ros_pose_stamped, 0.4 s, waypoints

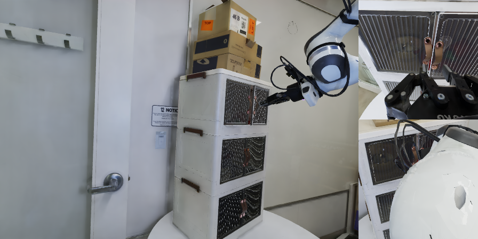R 603 -224 687, 93 11 -36, 12 -99 0, 40. Camera 152 570 628, 82 -57 -4, -57 -82 5
pose: {position: {x: 0.6029, y: -0.2245, z: 0.6867}, orientation: {x: -0.823, y: -0.050, z: -0.565, w: 0.035}}
gripper: {position: 0.0401}

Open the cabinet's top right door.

pose: {position: {x: 0.6350, y: -0.2380, z: 0.6841}, orientation: {x: -0.814, y: -0.046, z: -0.578, w: 0.032}}
gripper: {position: 0.0420}
